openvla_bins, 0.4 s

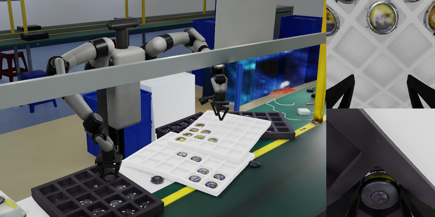R -219 284 1539, 0 94 35, 100 2 -5, 49. L 290 39 1934, 0 94 34, -18 -33 93, 67. Base. Camera 833, 0 -94 -34

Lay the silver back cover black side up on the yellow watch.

128 128 127 127 127 128 181 128 128 128 128 128 128 192 128 128 128
